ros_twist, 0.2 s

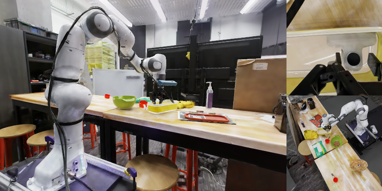R 527 -214 44, -4 2 -100, -85 52 4, 50. Camera -387 -553 239, 89 44 -13, 44 -90 1

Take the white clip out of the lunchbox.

twist: {linear: {x: -0.002, y: 0.001, z: -0.030}, angular: {x: 0.01, y: 0.00, z: -0.01}}
gripper: {position: 0.050}
